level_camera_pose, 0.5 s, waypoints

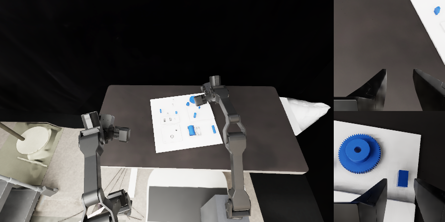R 223 879 704, -12 83 55, 95 -6 29, 27. L -265 736 412, 11 75 65, 99 0 -17, 27. Camera 945, -2 82 57, 100 3 0
R556720426488583555595494529027 L434684353511575565599500483027

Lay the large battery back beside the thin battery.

R545714405487594532564483575078
